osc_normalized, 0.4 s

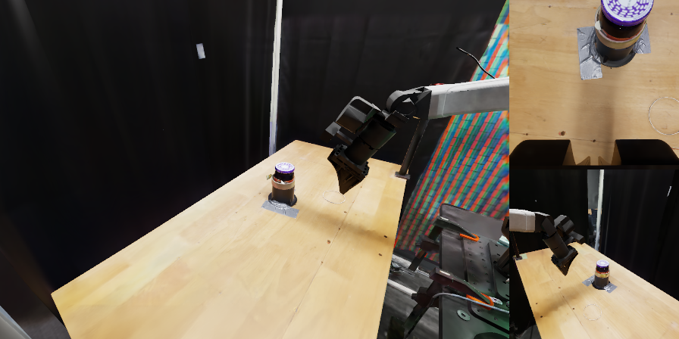R 390 119 138, 44 9 -90, 16 -99 -2, 9. Camera 274 648 467, 56 -67 -49, -76 -65 1

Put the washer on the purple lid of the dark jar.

[-0.339, 0.105, -0.056, -0.028, 0.185, 0.009, 0.77]
